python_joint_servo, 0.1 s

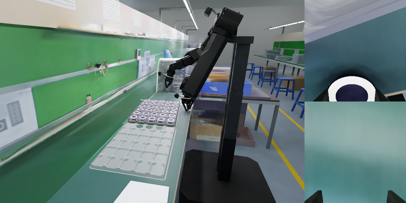R joints -35 48 70 -104 -64 -42 56, 386 -245 125, 26 5 -96, 18 -98 -1, 57. L joints 25 -12 -95 97 43 73 -71, 182 7 23, -3 3 -100, -31 -95 -2, 38. Camera 113 1248 472, 25 -92 -31, -97 -26 0
right.servo_j([-0.617, 0.835, 1.225, -1.807, -1.111, -0.735, 0.973])
right.gripper.move(0.057)
left.servo_j([0.428, -0.212, -1.655, 1.691, 0.758, 1.276, -1.243])
left.gripper.move(0.038)

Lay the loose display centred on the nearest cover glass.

left.servo_j([0.525, -0.253, -1.698, 1.826, 0.730, 1.321, -1.313])
left.gripper.move(0.034)
